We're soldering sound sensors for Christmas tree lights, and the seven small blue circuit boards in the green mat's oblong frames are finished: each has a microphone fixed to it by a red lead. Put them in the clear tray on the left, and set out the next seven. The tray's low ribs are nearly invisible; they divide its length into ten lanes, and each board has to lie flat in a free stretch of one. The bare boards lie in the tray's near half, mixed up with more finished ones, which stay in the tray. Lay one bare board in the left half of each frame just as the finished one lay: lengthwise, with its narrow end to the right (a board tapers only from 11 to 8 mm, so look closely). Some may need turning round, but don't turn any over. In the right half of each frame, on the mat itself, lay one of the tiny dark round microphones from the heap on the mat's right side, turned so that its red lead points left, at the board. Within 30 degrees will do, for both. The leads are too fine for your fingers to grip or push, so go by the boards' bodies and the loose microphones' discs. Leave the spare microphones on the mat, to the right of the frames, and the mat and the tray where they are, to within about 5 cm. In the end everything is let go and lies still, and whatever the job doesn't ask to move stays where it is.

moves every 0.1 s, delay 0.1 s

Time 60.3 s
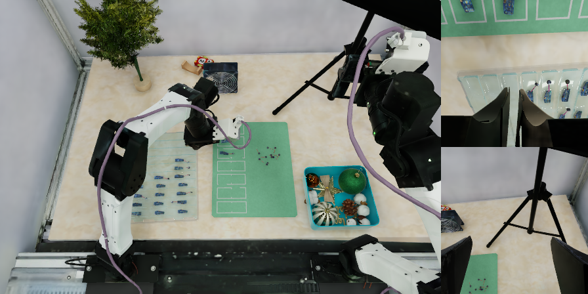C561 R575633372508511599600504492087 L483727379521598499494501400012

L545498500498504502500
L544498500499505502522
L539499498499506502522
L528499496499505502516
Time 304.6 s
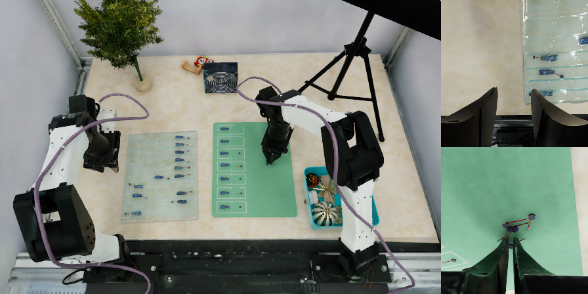C561 R538738372503600502592498462005 L420714356501597524600499498040

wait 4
R500493501
R500487502501500500496
R500481502
R499474502
R490465516506505501496
R481458530511509501496
R473463541513512502496
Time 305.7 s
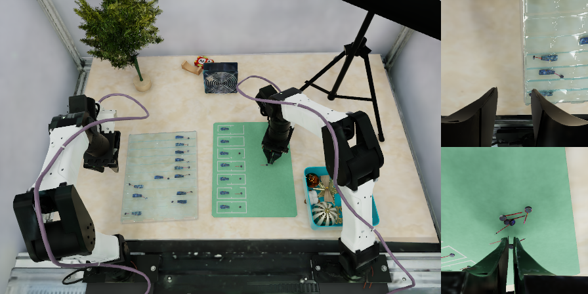C561 R538735373503600502592498461005 L420714356501597524600499498040

R471474543512514500496
R471490539508514498496
R481502524504512497496
R482505524504512497496
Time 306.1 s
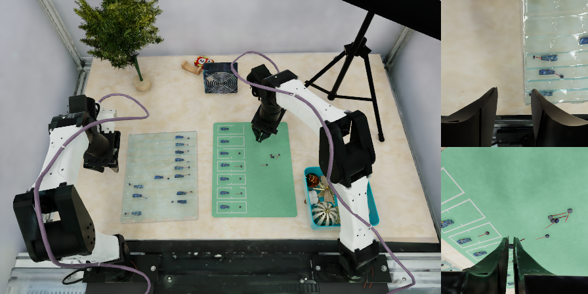C561 R529727387500599515588507453005 L420714356501597524600499498040

R481501527506512497496
R473497540509513498496
R479499531507511498496
R482499526507512498496
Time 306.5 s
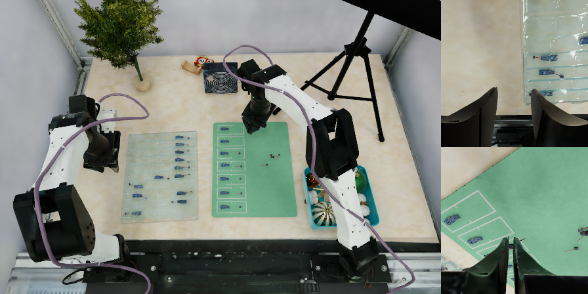C561 R522728396501598520584510446005 L420714356501597524600499498040

R486497521507513497496
R485493524508513498496
R489502517506510498496
R495511507503508497496
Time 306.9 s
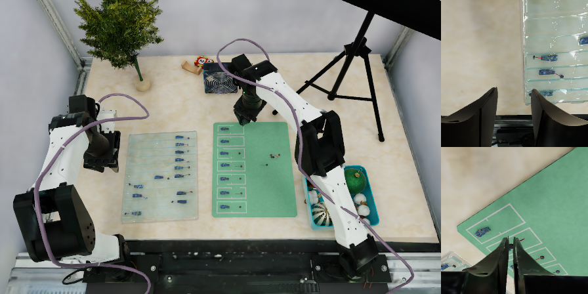C561 R517727403503597525579513440005 L420714356501597524600499498040

R500516502502506497496
R501517502502505497496
R499517502502503498496
R497508506504503499496
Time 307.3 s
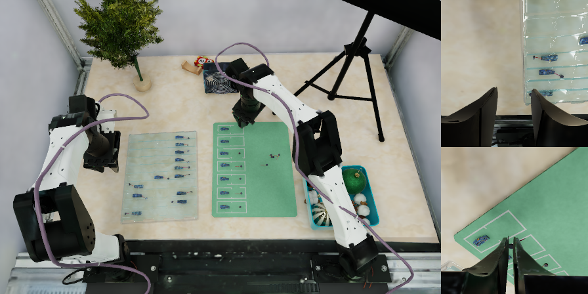C561 R518732402506597524577511437005 L420714356501597524600499498040

R496505507504503499496
R497505506504503499496
R498505505504503499496
R498507504503503499496
